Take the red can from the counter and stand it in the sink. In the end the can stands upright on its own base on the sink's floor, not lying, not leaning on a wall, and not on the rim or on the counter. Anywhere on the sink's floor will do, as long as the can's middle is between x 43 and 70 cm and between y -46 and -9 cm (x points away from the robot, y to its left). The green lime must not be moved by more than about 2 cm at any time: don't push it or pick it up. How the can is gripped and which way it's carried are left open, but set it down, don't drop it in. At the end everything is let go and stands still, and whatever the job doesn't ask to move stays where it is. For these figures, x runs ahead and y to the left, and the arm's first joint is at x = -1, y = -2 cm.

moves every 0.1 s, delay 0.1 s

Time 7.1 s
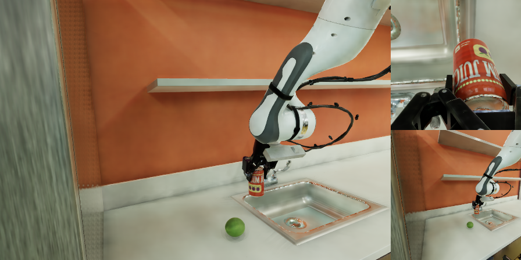C508 R556576443488594533406500465057e591447336

R569512495502497501490
R560528496502497500490
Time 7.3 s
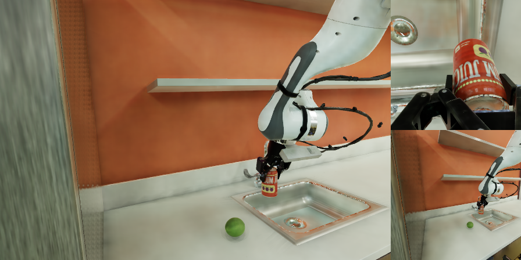C508 R568578443487594533406500465057e593446336

R552542498502497500490
R537557500502497500490
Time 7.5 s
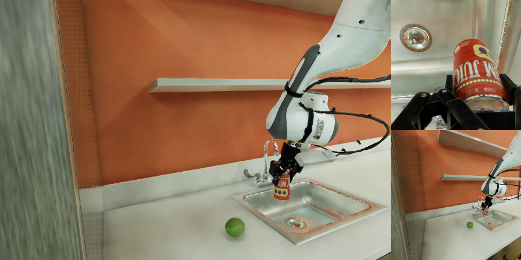C508 R579582442487594533406500465057e596447338

R526568502502498500490
R513569504
